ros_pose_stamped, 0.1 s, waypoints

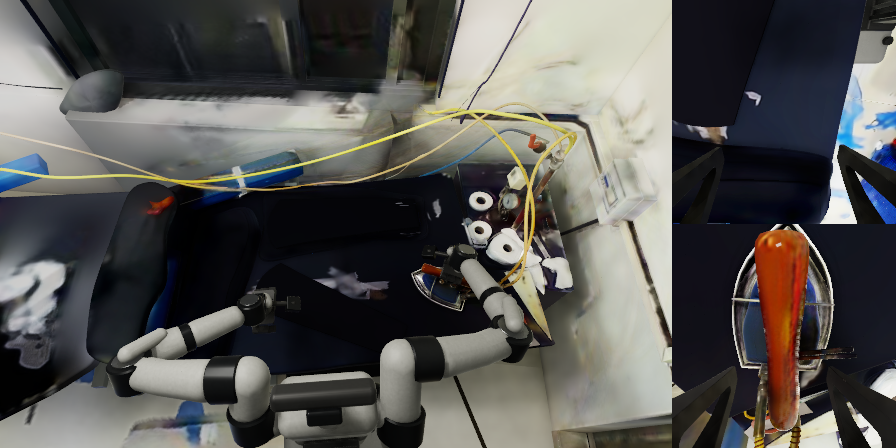R 423 -421 131, -1 0 -100, 90 -43 -1, 71. L 299 182 179, -2 0 -100, -100 -1 2, 89. Camera -97 -33 1386, 51 -1 -86, -7 -100 -2
right_pose: {position: {x: 0.4226, y: -0.4215, z: 0.1309}, orientation: {x: -0.844, y: -0.536, z: 0.006, w: 0.002}}
right_gripper: {position: 0.0714}
left_pose: {position: {x: 0.2993, y: 0.1817, z: 0.1793}, orientation: {x: 0.712, y: -0.702, z: -0.006, w: 0.008}}
left_gripper: {position: 0.0895}

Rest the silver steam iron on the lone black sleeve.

right_pose: {position: {x: 0.4229, y: -0.4195, z: 0.1032}, orientation: {x: -0.840, y: -0.542, z: 0.002, w: 0.004}}
right_gripper: {position: 0.0713}
left_gripper: {position: 0.0893}
